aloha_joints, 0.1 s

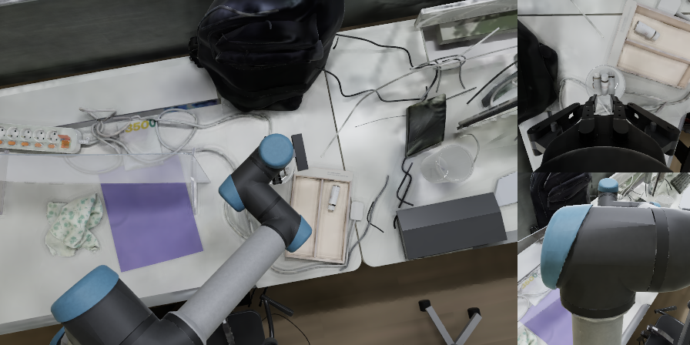R joints -236 -57 87 -122 -88 35, 479 497 145, 0 3 -100, -1 -100 -3, 28. Camera 410 351 1370, 2 10 -99, 98 -19 0
[-4.114, -0.995, 1.523, -2.121, -1.545, 0.605, 0.33]

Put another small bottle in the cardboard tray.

[-4.167, -0.946, 1.545, -2.236, -1.464, 0.562, 0.33]
